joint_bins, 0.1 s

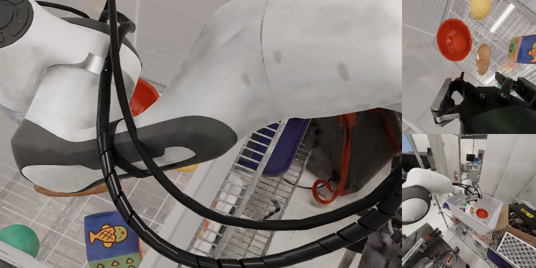R joints 12 59 -10 -63 -7 130 -26, 812 39 136, 18 -22 -96, -59 76 -28, 88. Camera 367 415 852, 29 -54 -79, -88 -47 0

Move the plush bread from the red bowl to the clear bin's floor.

129 124 128 125 128 126 128 254
